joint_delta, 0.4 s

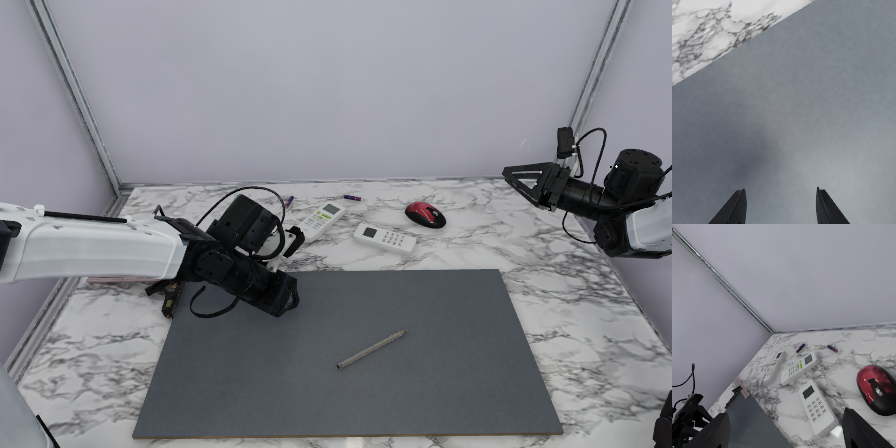R joints -6 107 49 59 -59 41, 452 -302 210, 61 80 0, 60 -46 -66, 67. L joints -42 97 58 -19 4 -9, 295 118 81, 36 -40 -84, -59 -79 13, 40. Camera -186 36 656, 76 -2 -65, -3 -100 -1

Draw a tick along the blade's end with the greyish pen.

R500500500500500500501 L415534464659485512499
